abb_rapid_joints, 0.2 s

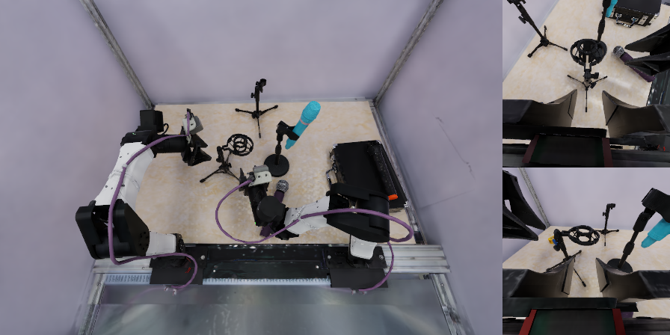R joints 74 105 42 75 59 -7, 259 54 185, 97 24 8, 25 -97 -7, 45. L joints 4 81 68 -47 56 53, 322 203 214, 33 -81 -49, -92 -39 3, 56. Camera -109 18 862, 49 4 -87, 1 -100 -4
T_ROB_R: MoveAbsJ [74.0,104.9,42.2,74.6,59.4,-6.7], vmax, fine, tool0;
T_ROB_R: g_MoveTo 44.8;
T_ROB_L: MoveAbsJ [3.6,80.6,68.3,-46.7,56.2,53.3], vmax, fine, tool0;
T_ROB_L: g_MoveTo 56.5;

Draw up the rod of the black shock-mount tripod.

T_ROB_R: MoveAbsJ [73.1,113.9,46.9,76.5,52.8,-6.6], vmax, fine, tool0;
T_ROB_R: g_MoveTo 39.5;
T_ROB_L: MoveAbsJ [4.0,80.1,68.5,-47.6,55.8,54.1], vmax, fine, tool0;
T_ROB_L: g_MoveTo 55.5;
